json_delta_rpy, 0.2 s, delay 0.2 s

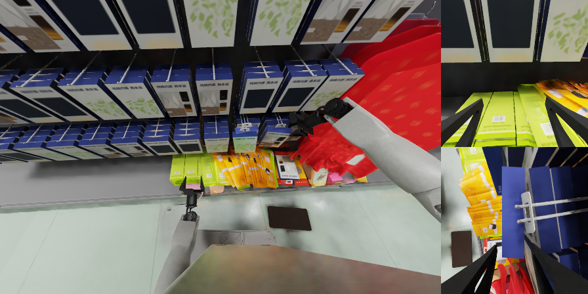R 614 -298 482, 22 41 -88, 98 -10 20, 51. L 443 222 247, 99 1 14, 1 -100 0, 89. Base. Camera 160 60 1038, 54 0 -84, 0 -100 0

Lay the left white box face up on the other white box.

{"right": {"position": {"x": -0.1, "y": 0.8, "z": -3.6}, "grip": 0.56}}
